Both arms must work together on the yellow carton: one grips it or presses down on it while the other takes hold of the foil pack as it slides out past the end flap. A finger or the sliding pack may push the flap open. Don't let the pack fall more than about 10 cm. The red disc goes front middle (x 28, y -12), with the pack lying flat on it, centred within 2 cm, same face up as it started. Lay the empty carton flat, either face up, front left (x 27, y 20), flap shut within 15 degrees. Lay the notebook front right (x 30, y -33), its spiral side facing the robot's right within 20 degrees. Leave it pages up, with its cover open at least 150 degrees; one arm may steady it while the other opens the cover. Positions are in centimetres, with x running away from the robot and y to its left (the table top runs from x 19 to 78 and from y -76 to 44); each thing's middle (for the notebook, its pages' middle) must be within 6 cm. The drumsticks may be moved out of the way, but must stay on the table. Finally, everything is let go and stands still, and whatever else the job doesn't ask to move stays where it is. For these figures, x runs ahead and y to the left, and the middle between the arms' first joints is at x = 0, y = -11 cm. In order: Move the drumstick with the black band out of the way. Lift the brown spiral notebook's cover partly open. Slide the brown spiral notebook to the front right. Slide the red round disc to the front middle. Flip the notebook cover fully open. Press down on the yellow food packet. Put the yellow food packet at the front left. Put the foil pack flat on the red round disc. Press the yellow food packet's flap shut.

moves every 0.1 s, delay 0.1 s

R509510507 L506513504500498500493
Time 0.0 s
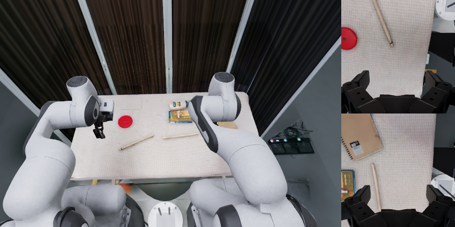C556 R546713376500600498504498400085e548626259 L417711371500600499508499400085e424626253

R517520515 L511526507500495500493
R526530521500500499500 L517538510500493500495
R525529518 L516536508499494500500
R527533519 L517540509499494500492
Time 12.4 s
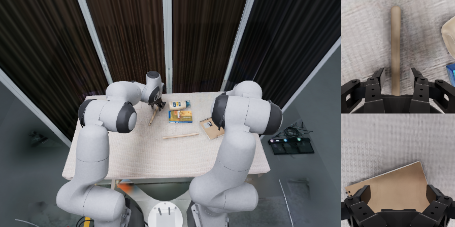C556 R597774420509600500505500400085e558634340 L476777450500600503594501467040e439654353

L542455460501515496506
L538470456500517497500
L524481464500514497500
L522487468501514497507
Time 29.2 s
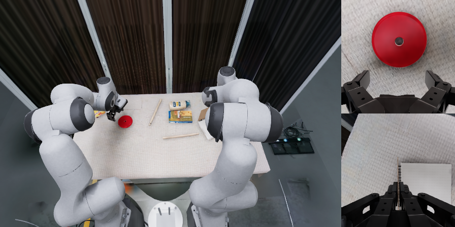C556 R581747437519597517539509409003e551626328 L411774433500600500454500411084e406639341

L499497499
L499498499
hold
hold
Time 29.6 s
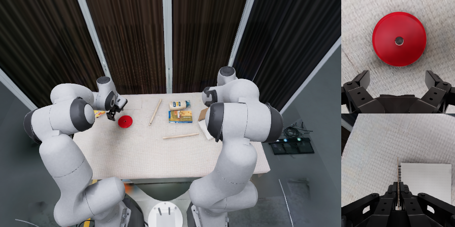C556 R581747437519597517539509409003e551626328 L411774433500600500454500411084e406639340

L500501498
L500501498
L500501498
hold
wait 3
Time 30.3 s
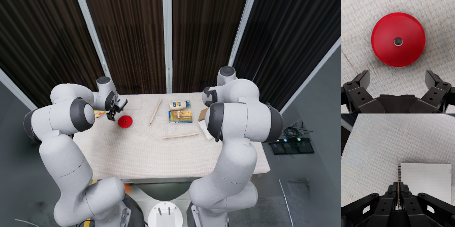C556 R581747437519597517539509409003e551626328 L411774432500600500454500411084e406639340

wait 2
R505501488499507499497 L502510501
R511501476497515499497 L504520501
R515501463496522499497 L504525501
R518499452496526498497 L505528503
R516496446497527498497 L506530505
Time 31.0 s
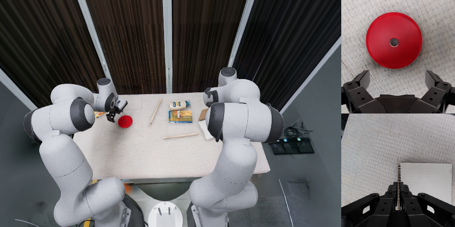C556 R584748434520597514528508404003e552626327 L411776431499600499454499411084e406639341

R514494442498528498497 L506530507
R510493441498528499497 L506523508
R507493440499528499497 L505517509
R503493441499528499497 L505511510
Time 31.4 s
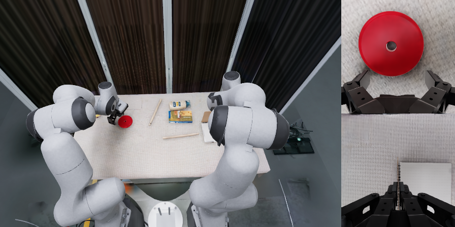C556 R589749421523597506502506400003e552624322 L411782429500600498454498411084e405642343

R501494441499528499497 L504508510
R498494441499528499497 L510507505
R497494442500528499497 L516505499
R495494443500528499497 L524503487
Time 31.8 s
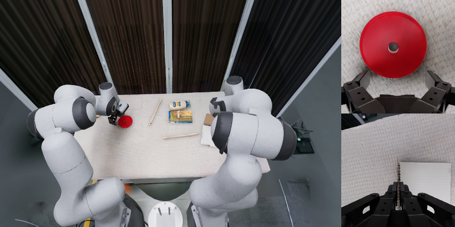C556 R591748407524597499475505403003e553621313 L412783430500600499454499411084e405642344

R494494445500527499497 L530500475
R494494456500521498497 L525499475
R492494458500520498497 L526496468500501500500
R490495458499521498497 L526493465
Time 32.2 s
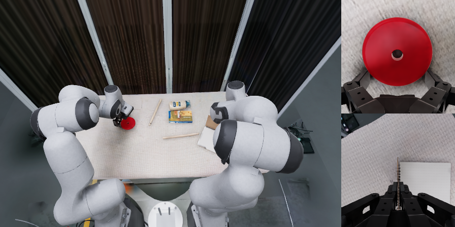C556 R590748395522597493453505412003e553619305 L420785426501600499454500411084e408642344

R490495463499518498497 L522493468
R488495461499519498497 L525493465
R485495460500521498497 L527493463501501501500
R486496464500518498497 L523493468
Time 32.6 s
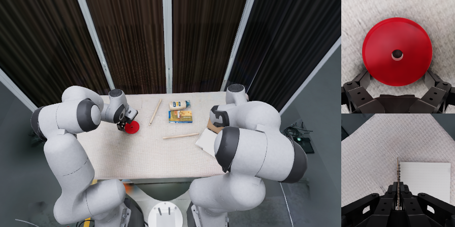C556 R588748388521597489440504420003e552619300 L427785419501600499453500411084e411639341

R483495463500519498497 L525493465
R480495461500521499497 L527493464501501501500
R482495466500519499497 L522493468
R477496465500520499497 L524493466
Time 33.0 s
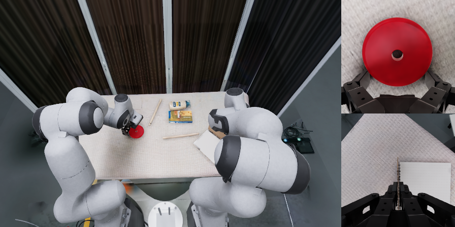C556 R584748378519597485425505433003e551619293 L436785410500600499452500412084e415636338

R474496464500522499497 L526493464501501500500
R476496468500519499497 L521494469
R473496467500520500497 L523494466
R470496466500522500497 L525494464500501501500
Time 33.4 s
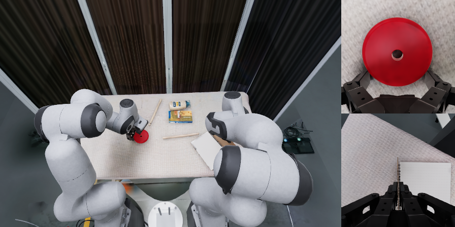C556 R578748371517597482415505448003e550619286 L444785402501600500451500413084e419633335

R474496470500519499497 L521494469
R471497469500520499497 L524494467
R468497468500522499497 L526493466501501501500
R471497471500519499497 L521494471
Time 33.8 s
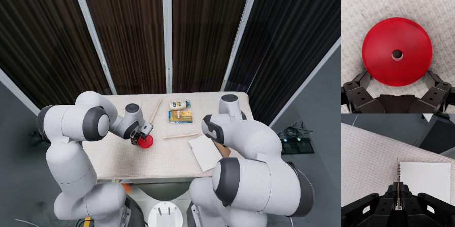C556 R571748364513597479407504464003e549620280 L452785393500600499450499413084e422631332

R467497471500520499497 L523494468
R463497471500521499497 L525494466502501500500
R467497474500518499497 L520494470
R476502479500514501497 L522495468
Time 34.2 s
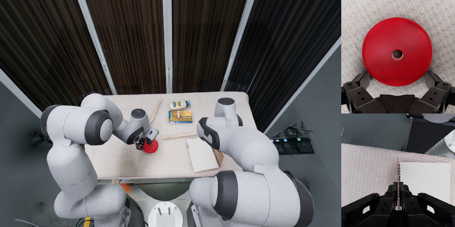C556 R564748359509597477402504480003e547621274 L459785386500600499449499414084e426630330

R485508482500511504497 L524495466501501501500
R490509486499508505497 L520495471
R494507489499506504497 L522495469
R495505492500504502497 L524495468
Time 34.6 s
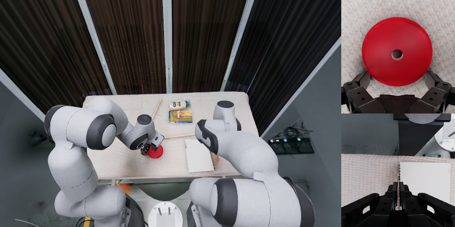C556 R559749355503597476400501491003e546622270 L468785376500600499448499414084e430629327

R499505494500503504517 L524495468501501500500
R503505494500502507517 L523495468
R503504495500502506514 L514495477
R502504495500501505506 L506495486
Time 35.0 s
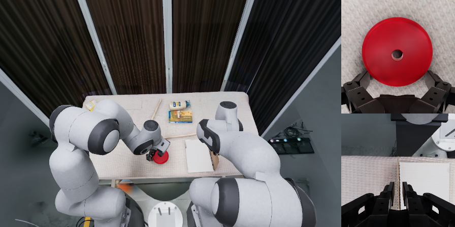C556 R559749354500597476400498493017e547622270 L476785368500600499447499415084e433628325

R508506497499501510500 L493486498
R516508498499501517500 L484476505
R523509498498501522500 L477465511
R527510499498501523500 L469457513
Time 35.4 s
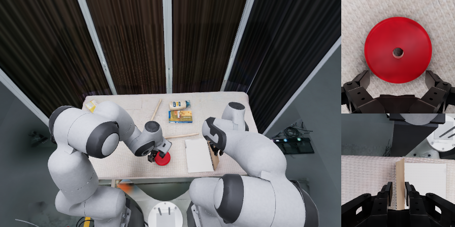C556 R562750354489597477401487493020e549621272 L477782367502600499448500414084e433626321

R522509499497501518500 L470461510501502502500
R518510498496500516505 L464472513501504502500
R514510498495499515505 L460483515500505501500
R513511497495499516500 L455492519499504500500
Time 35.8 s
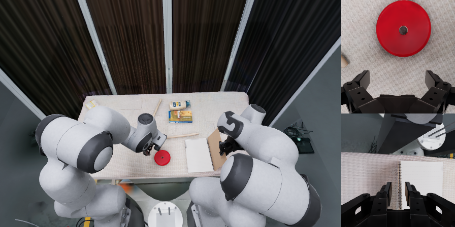C556 R569752355472593478405469493024e553620280 L470772374502600502448503415084e431622311

R510509497495499513500 L462497515498503500500
R511511497495499514500 L463499517498503499500
R512512497495499515500 L464499520498504499500
R514514498495499517500 L463499524498504498500
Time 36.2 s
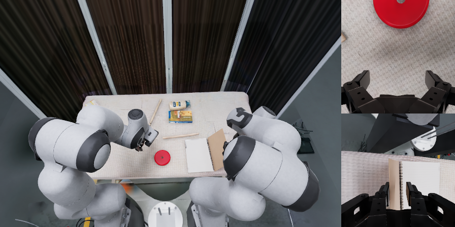C556 R573755355460589477410457493025e556619290 L459771380503600502446504416084e429622310

R511512498495499513500 L471500520498503498500
R513516498495498512509 L471502521497503497500
R514520499495498513509 L471503522497504497500
R516523499495498515506 L467504526497504497500
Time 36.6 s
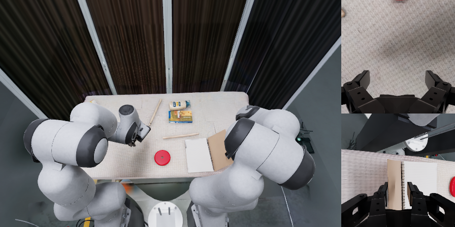C556 R577758355450583477415447494028e559620301 L450770386503600504444505417084e427622311

R514519498495499512500 L474504521497503497500
R515523497494499510500 L472505522496503497500
R514524497495499509500 L471505523496504496500
R514526497496499509500 L467504527497504496500
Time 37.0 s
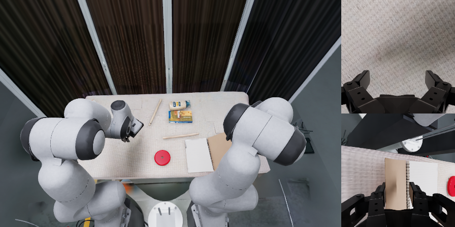C556 R581763356441577475422438494034e561623318 L441770393505600504443506418084e423623315

R510520497496499508500 L474504522497503496500
R510519497496499507500 L473505522497503496500
R510518499496499507500 L472505523497504496500
R511518500497499506500 L469505527497504495500
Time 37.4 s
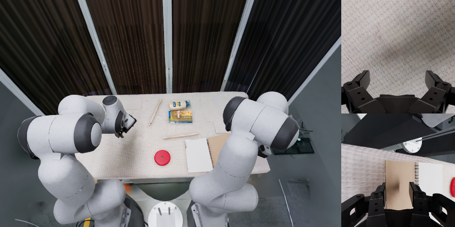C556 R586771355437573474426433494034e565630331 L430770401506600504441507420084e419625319

R509513500497500505500 L475504522497503496500
R509508499497500504500 L473505524497503495500
R509503500497500504500 L473505525497504495500
R511500500498500504500 L469504529498504495500
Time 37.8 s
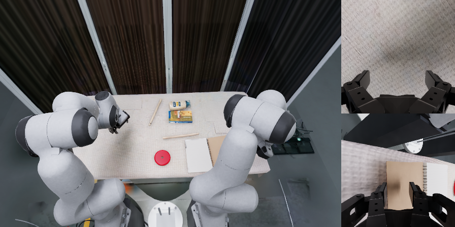C556 R590775355435571473427431494034e567634337 L421770408508600504440508421084e415627323

R508499500498500503500 L475504523498504495500
R508495500498500503500 L474505524498504495500
R508491499497500503500 L473505525497504495500
R510488499497500503500 L469504529498504494500
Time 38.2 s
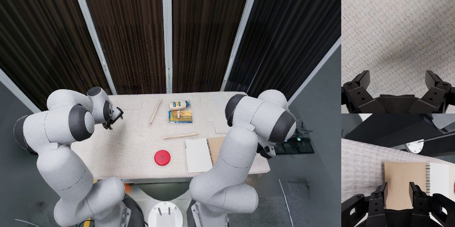C556 R594775356434571473428431494034e569636339 L411770415510599504438509422084e410629327

R508489497497500502500 L476504524498503495500
R509481495497499502500 L474504525498504495500
R508472493496499502500 L473505526498504494500
R509463493496499501500 L469504530498505494500
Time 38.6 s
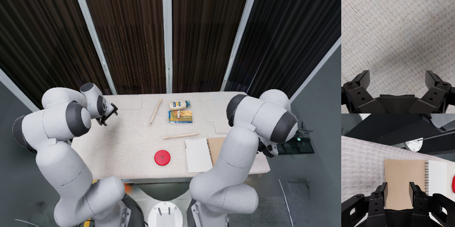C556 R596773357433570474429430494034e570636338 L402770422511599504437510423084e406632331

R507466493497499501500 L475504525498504494500
R503473493497500500500 L474504527499504494500
R499481493496501500500 L473505528499504494500
R497488491495501500500 L469504531499504494500
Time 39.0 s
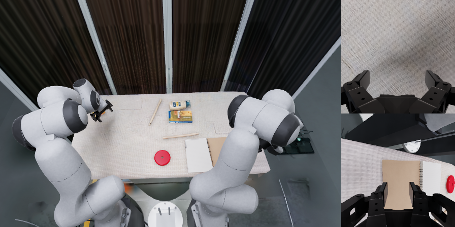C556 R599767358433570475429430492034e570634336 L394770428513599503436511424084e402636335

R496491490494500501500 L476504526499504495500
R496492490494500501500 L474504527499504494500
R496492490494500501500 L472504528499504494500
R497493493496500500500 L468503532499505494500
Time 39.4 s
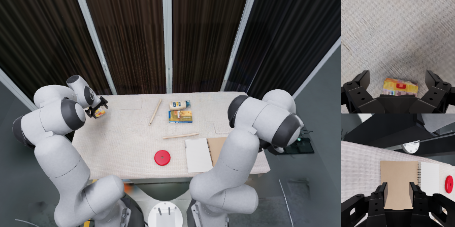C556 R599765357433569473430429493034e570633335 L384770436516599503434513426084e397641339

R498494496 L474503527499504495500
R498496499 L473504528499504495500
R498497500 L473504528499505495500
R498499500 L472504528499505495500
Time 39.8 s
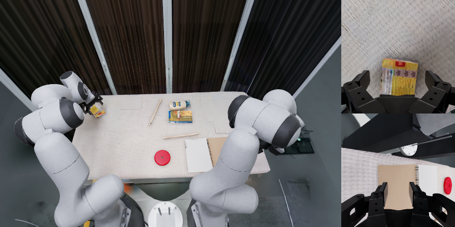C556 R599764356433568472430429495034e569633334 L375770443518598503434514427084e392647343

R498501499 L473503527500505495500
R498502499 L480504520500504495500
R499502499 L484505517500505495500
L488506514500505495500
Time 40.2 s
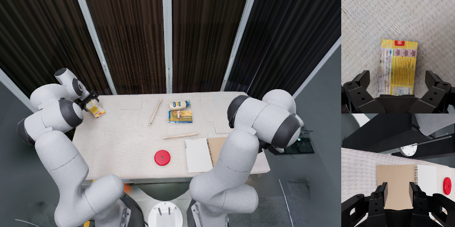C556 R598763356433568471430429495034e569633334 L368770450520598503433516428084e389654347

L489506513500505494500
L490505512500505494500
L491504511500505494500
L492503510500505495500
